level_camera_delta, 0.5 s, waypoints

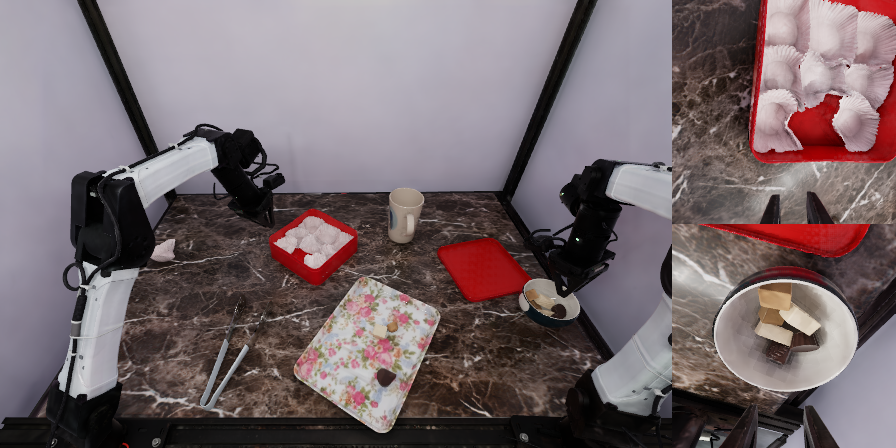R 470 537 415, 5 98 -17, 90 3 43, 32. L -178 521 614, 34 93 11, 83 -24 -50, 18. Camera 652, -1 65 76, 100 1 0

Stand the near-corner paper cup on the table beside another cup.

R500500500500500500499 L570513492500525486501
